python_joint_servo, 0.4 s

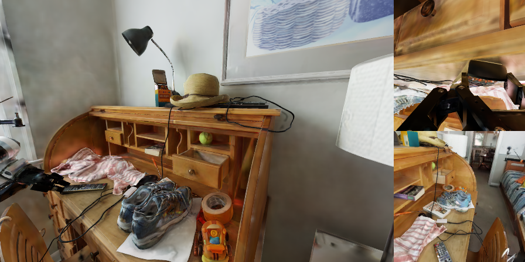R joints 49 37 9 -126 -78 117 154, 394 302 28, 66 -49 -57, 53 84 -10, 50. Camera 316 -596 438, 77 60 -19, 62 -79 1
arm.servo_j([0.861, 0.649, 0.155, -2.194, -1.360, 2.034, 2.680])
arm.gripper.move(0.050)

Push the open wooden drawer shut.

arm.servo_j([0.890, 0.666, 0.137, -2.180, -1.389, 2.005, 2.723])
arm.gripper.move(0.070)
